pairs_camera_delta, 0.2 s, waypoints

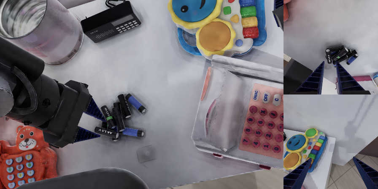R 267 -187 703, -14 -55 82, 87 -46 -16, 103. L -86 63 859, 50 31 81, 36 -92 14, 30. Camera 835, -30 -24 -92

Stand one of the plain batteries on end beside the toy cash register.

L: position x=+0 y=+7 z=+20 rotation rx=-2.6 ry=+4.0 rz=-4.6 grip=-1
